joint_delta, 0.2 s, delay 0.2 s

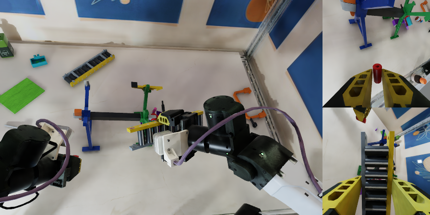R joints 35 57 47 -26 -18 -69, 234 -81 209, 45 70 -56, 71 10 69, 54. L joints -37 49 38 -43 5 -24, 186 147 130, 41 -42 -81, -31 -90 31, 16. Camera -1 -2 699, 53 -14 -84, -8 -99 12

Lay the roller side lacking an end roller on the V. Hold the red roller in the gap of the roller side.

R422484445744385362488 L512412435717561590485
